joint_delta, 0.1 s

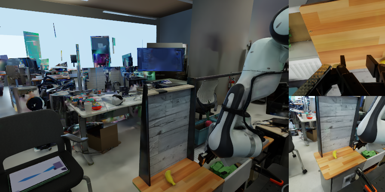R joints -12 45 12 -135 20 206 -20, 543 -33 109, 40 -4 -92, 9 100 0, 38. Camera 115 603 636, 81 -53 -25, -54 -84 0

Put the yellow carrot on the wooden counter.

R441485506471479522514499
